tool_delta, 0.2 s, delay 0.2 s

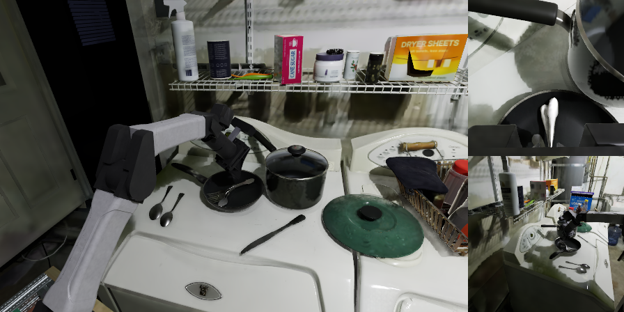R -18 473 688, 50 79 36, 57 2 -82, 20. Camera 542, -2 50 86, 100 5 0

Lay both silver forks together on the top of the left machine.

R470504533498493498502
